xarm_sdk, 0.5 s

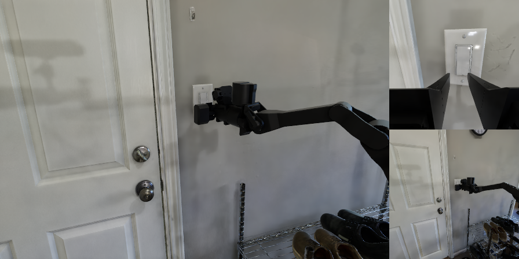R 626 99 380, 99 -9 4, -9 -100 1, 28. Camera -17 606 526, 79 -55 -26, -58 -82 -3
arm.set_servo_cartesian([625.9, 99.0, 379.7, 7.6, -87.6, 167.1])
arm.set_gripper_position(276)

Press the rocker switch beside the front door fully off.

arm.set_servo_cartesian([635.0, 95.3, 378.1, 7.7, -87.6, 167.0])
arm.set_gripper_position(0)
